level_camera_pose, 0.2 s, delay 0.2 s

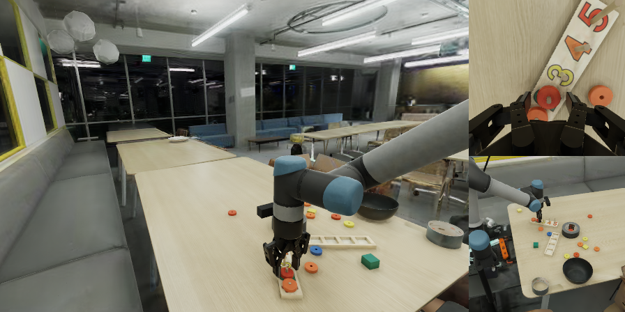R 127 439 526, 0 100 0, 90 0 44, 51. Camera 477, -1 24 97, 100 3 0
R532610382500600500590500544051

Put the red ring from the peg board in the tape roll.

R532610381500600500590500544011
